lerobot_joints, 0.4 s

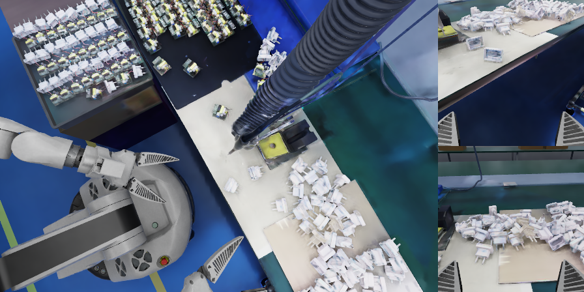R joints -68 1 0 -102 0 -54 -1, 511 -228 133, 90 -1 -44, -1 -100 0, 119. L joints 57 49 51 -99 -51 24 -1, 387 51 26, 65 -54 -53, -64 -77 0, 119. Base. Camera 526 -10 710, 6 14 -99, 91 -41 0
{"right_j1.pos": -68.4, "right_j2.pos": 0.5, "right_j3.pos": -0.3, "right_j4.pos": -101.7, "right_j5.pos": -0.1, "right_j6.pos": -53.9, "right_j7.pos": -1.1, "right_grip.pos": 99, "left_j1.pos": 57.3, "left_j2.pos": 49.3, "left_j3.pos": 50.7, "left_j4.pos": -99.4, "left_j5.pos": -51.5, "left_j6.pos": 24.1, "left_j7.pos": -0.9, "left_grip.pos": 99, "forward.pos": 0.0, "left.pos": 0.0, "turn_left.pos": 0.0}

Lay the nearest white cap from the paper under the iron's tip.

{"right_j1.pos": -68.4, "right_j2.pos": 0.5, "right_j3.pos": -0.3, "right_j4.pos": -101.7, "right_j5.pos": -0.1, "right_j6.pos": -53.9, "right_j7.pos": -1.1, "right_grip.pos": 99, "left_j1.pos": 57.3, "left_j2.pos": 49.3, "left_j3.pos": 50.7, "left_j4.pos": -99.4, "left_j5.pos": -51.5, "left_j6.pos": 24.1, "left_j7.pos": -1.0, "left_grip.pos": 99, "forward.pos": 18.5, "left.pos": 6.8, "turn_left.pos": -1.7}
